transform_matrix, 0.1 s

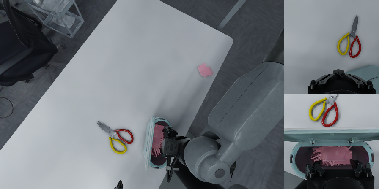R 317 -53 110, 16 10 -98, 52 -86 0, 76. L 357 163 178, 15 -23 -96, 31 -91 27, 0. Camera 436 -37 762, 12 -18 -98, -77 -63 2
right matrix: 0.842 0.515 0.163 0.317 0.505 -0.857 0.099 -0.053 0.191 -0.001 -0.982 0.110; gripper: 0.076
left matrix: 0.940 0.307 0.148 0.357 0.335 -0.914 -0.229 0.163 0.065 0.265 -0.962 0.178; gripper: 0.000

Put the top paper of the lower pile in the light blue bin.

right matrix: 0.866 0.467 0.179 0.319 0.456 -0.884 0.100 -0.074 0.205 -0.005 -0.979 0.151
left matrix: 0.940 0.306 0.148 0.357 0.334 -0.914 -0.230 0.163 0.065 0.265 -0.962 0.178
